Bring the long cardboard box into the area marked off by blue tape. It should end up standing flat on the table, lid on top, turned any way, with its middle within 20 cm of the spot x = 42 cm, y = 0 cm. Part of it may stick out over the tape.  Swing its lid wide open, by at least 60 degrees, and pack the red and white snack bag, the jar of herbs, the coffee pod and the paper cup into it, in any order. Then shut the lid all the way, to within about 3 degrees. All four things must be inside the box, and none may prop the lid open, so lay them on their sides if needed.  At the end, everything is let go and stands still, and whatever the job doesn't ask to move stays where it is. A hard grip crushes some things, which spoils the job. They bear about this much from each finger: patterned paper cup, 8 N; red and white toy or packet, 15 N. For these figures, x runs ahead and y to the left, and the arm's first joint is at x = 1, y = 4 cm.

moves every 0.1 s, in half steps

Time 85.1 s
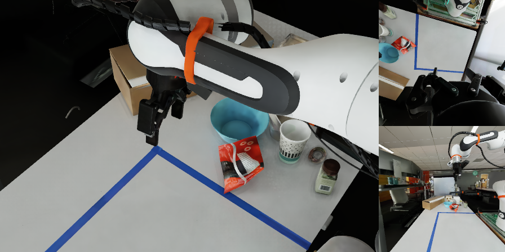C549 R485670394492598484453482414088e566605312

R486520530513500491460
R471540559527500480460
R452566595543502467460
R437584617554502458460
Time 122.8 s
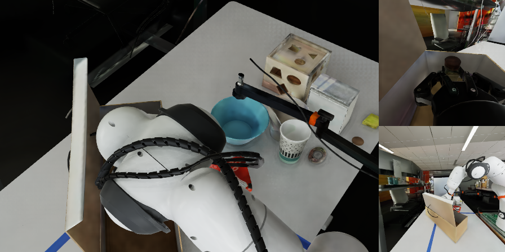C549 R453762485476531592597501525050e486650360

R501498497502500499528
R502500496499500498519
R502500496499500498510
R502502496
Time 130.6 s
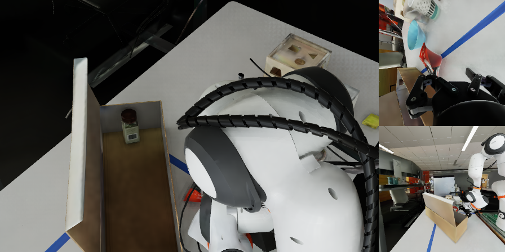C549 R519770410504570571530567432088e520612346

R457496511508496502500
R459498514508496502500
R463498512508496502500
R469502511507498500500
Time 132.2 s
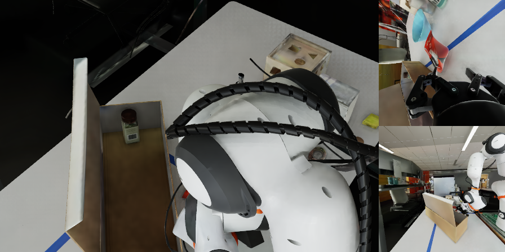C549 R509769414499567574531570436088e517613345

R498506501
hold
hold
hold
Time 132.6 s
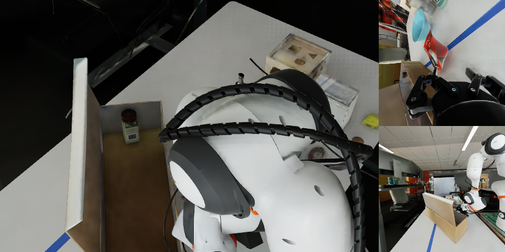C549 R509771414500567574532571437088e515614346

R500496500
R500496500
R500496500
R500496500
R500496500
R500496500
R523480488497506499500
R546462475494512499500
R574458471493514497500
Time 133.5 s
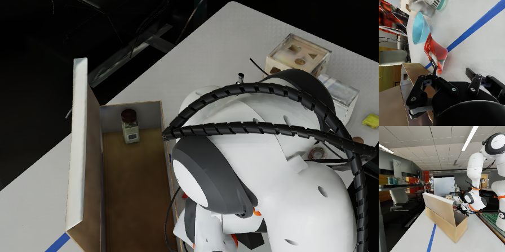C549 R512769414502567575530571436088e517613345

R593458466491514497500
R596478476491508497500
R597498488492504498500
R566516507493500500500
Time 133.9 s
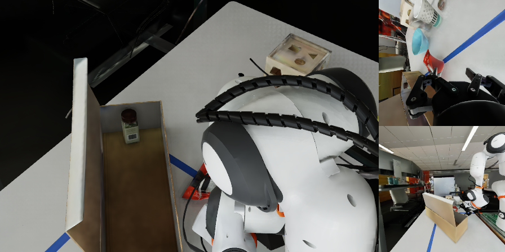C549 R525766412507568573527569433088e526610344

R541528523
R501528523
R474526522496496498500
R454524518496492498500
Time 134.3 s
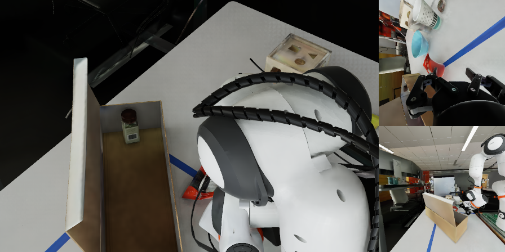C549 R527767415507567573526570433088e525611347

R447522513494492499500
R444520512496494500500
R446518516496494500500
R448518519496494500500
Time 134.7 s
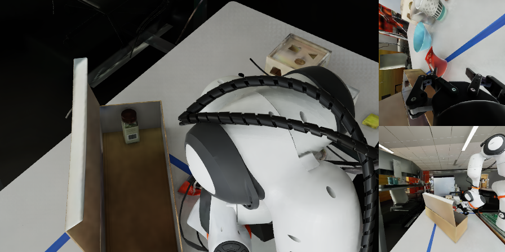C549 R518768419503566575528571436088e520613347

R449518521494494499500
R465520516494498499500
R469520515496498498500
R475520514495498496500
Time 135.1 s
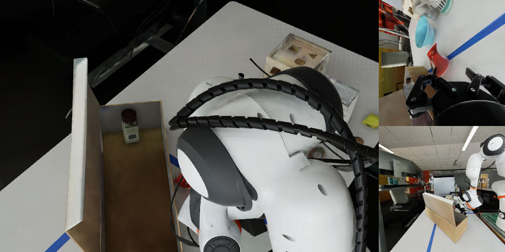C549 R512768422501566575529572437088e518614348

R475520514493496497500e479516516
R480520510493496497500e484514515
R484518508493496497500
R489518509493498497500
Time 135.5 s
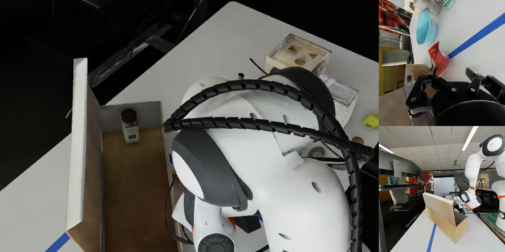C549 R509768424500565576529573438088e516615348

R490518511493498497500
R490518511493498497500
R492518510493498497500
R496518505493498497500
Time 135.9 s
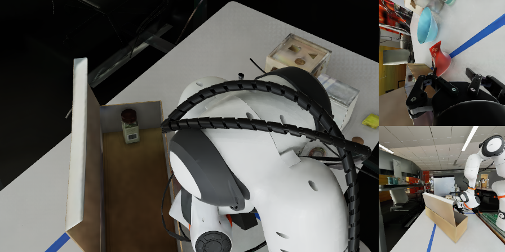C549 R507768426499565576530573439088e515616349

R501518502492498495500
R503518498492500495500
R503518498492500495500
R505518497492500495500
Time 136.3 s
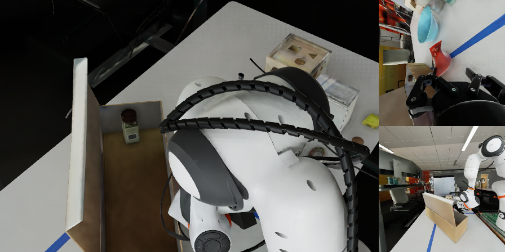C549 R506768426499565576530573439088e515616349

R505518497492500495500
R505516497493500497500
R504512500
R503506501
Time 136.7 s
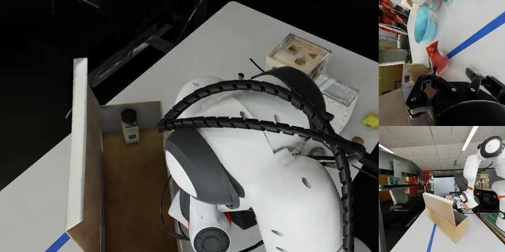C549 R507770426500567574530571436088e514617350

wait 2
R497496499
R499496498
R499496498
R499496498
R499496498
R499496498
R499496498
R499496498
R502474492508496502500
R505452482516492502500
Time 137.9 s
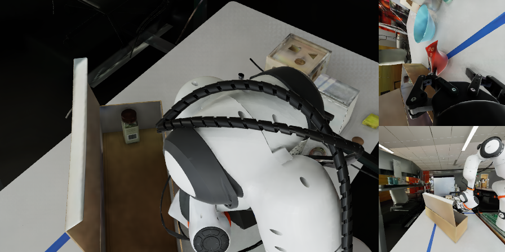C549 R507771426500567574531570436088e514617351

R505448504518490502500
R505450523519490504500
R503470546516494502500
R504490562511496502500
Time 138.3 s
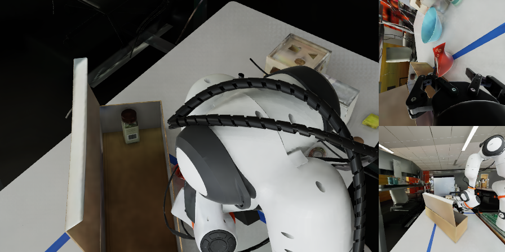C549 R507765429496562578533575442088e517615349

R501508564508498502500
R498522563
R500528548
R496534538
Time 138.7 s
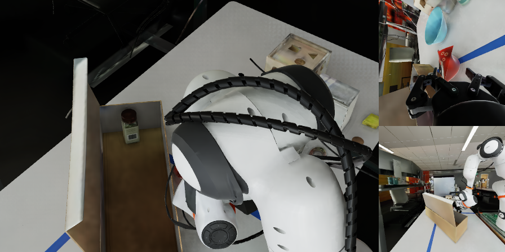C549 R507765436496560580533576445088e516616351

R493536533
R492536531
R493532526e477528531
R494528523e483526530
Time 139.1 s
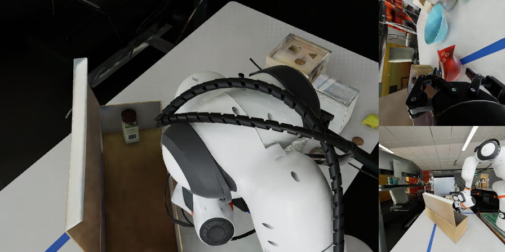C549 R506767439496560580534576445088e513619354

R494524523
R495520522
R492518522
R492518522
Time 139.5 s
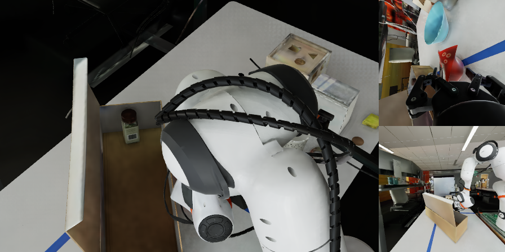C549 R506768442496559581533577445088e513621356

R492518517
R495518510
R497518507
R498518504
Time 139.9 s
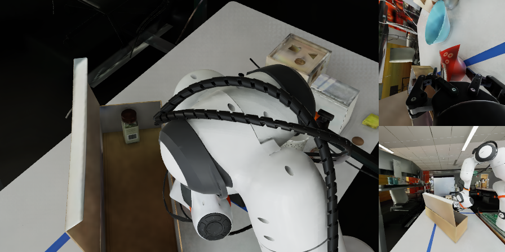C549 R505768443496559581533577446088e512621357

R498518504
R497518502
R497516502
R498512501
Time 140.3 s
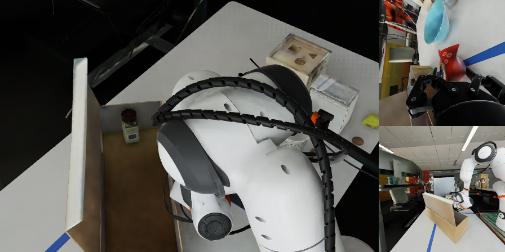C549 R505770444495559580533577445088e511622357

R498508501
hold
hold
R500496500
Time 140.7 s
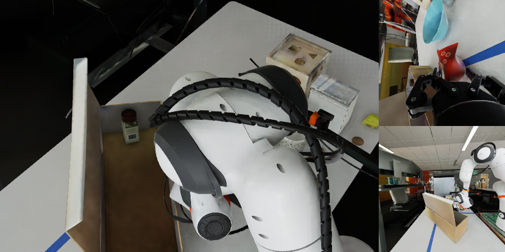C549 R505771444495560580533577445088e510623358

R502496499
R502496499
R502496499
R501496497
R501496497
R501496497
R501496497
R500498500500500500494
R500502500500500500494
R500502500500500500495
hold
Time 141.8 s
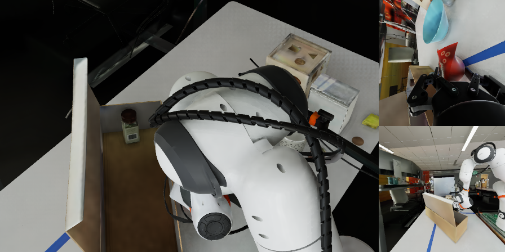C549 R505771444495560580533577445082e510623358

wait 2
R500502500500500500506
R500502500500500500506
R500502500500500500505
hold
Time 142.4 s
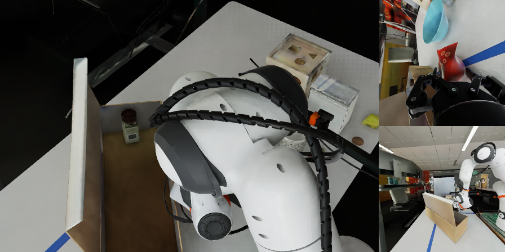C549 R505771444495560580533577445088e510623358

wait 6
R499502503500500500493
R499502503500500500493
R499502503500500500494
R498500501
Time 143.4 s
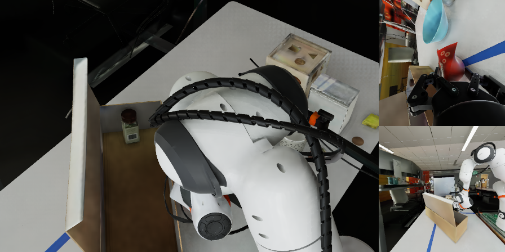C549 R505771444495560580533577445081e510623358

R498500501
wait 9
R500496500
R500492500
R500488500
R500484500
R502484499
R502486499
R502486499
R502486499
R503486498
R503486498
R503486498
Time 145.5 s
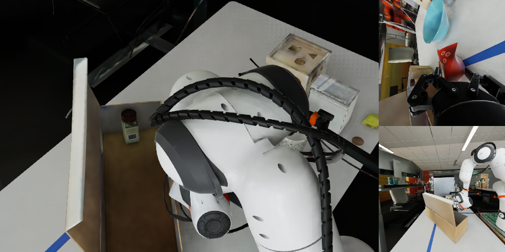C549 R504770444495560580532577444081e511623358

R503490498
R502494496
R504498495
R503500493
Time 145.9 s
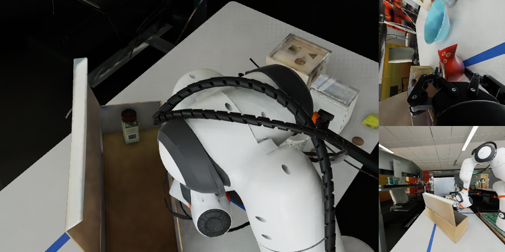C549 R505769444495560580532577445081e512622357

R502502496
hold
hold
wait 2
R498500501502500499505
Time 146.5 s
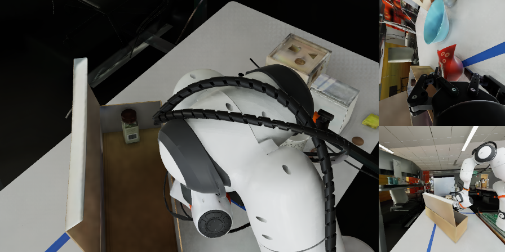C549 R505769444495560580533576444082e512622357

R498500501502500499505
hold
hold
hold
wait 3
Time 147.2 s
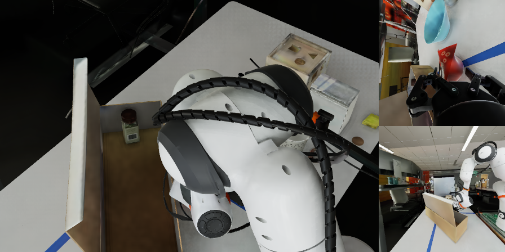C549 R505769444495560580533576445086e512622357

hold
hold
R499502506500500500493
R497504509500500500493
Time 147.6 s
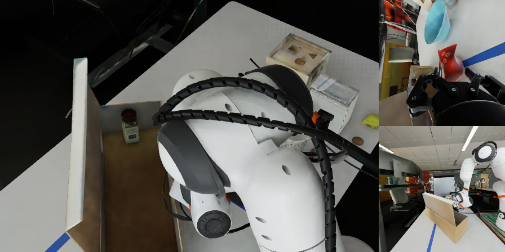C549 R505769444495560580533577445082e512622357

R496506512500500500494
R495508515
R495510518
R493514519
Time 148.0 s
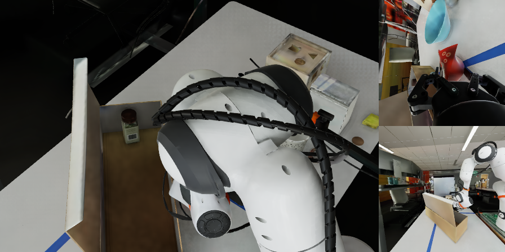C549 R505769445495559580533577445079e511622357

R494516520
R492518522
R492520522e496518524
R492522522e497518525
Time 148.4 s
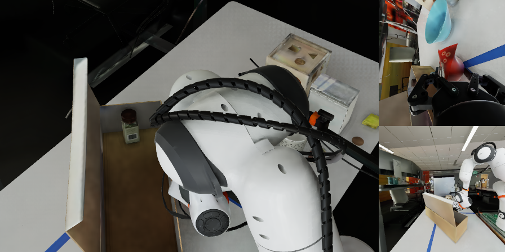C549 R504769446495559581534577446079e511623358

R493522519
R494522520
R494520516
R493518514
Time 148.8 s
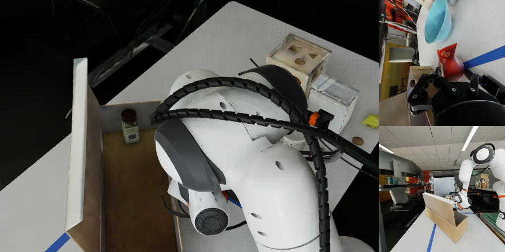C549 R504770447496559581533577446079e510624359

R493516512
R495514510
R495512510
R497512509
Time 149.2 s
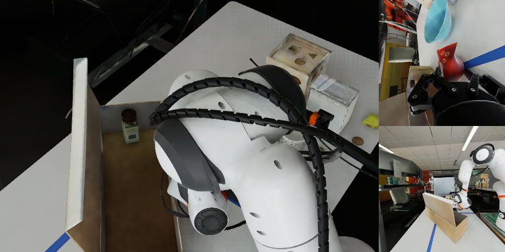C549 R503771448495559581533577446079e510625360

R497512509
R499510506
R498506501
R499504498
